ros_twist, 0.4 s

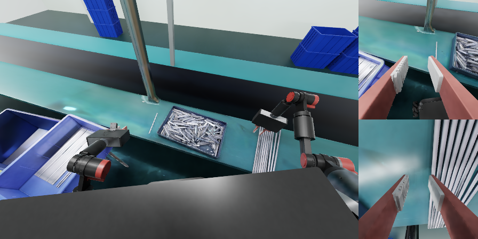R 450 -549 52, -5 4 -100, -60 -80 -1, 29. L 469 263 191, 78 -9 -61, -10 -99 1, 30. Base. Head -6 54. Camera 106 -7 743, 58 -5 -81, -9 -100 0

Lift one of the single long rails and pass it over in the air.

right_twist: {linear: {x: -0.141, y: -0.372, z: -0.068}, angular: {x: -0.10, y: -0.11, z: -0.08}}
right_gripper: {position: 0.030}
left_twist: {linear: {x: 0.000, y: 0.000, z: 0.000}, angular: {x: 0.00, y: 0.00, z: 0.00}}
left_gripper: {position: 0.030}
cmd_vel: {linear: {x: 0.000, y: 0.000}, angular: {z: -0.017}}
head: {pan: 0.00, tilt: 0.00}
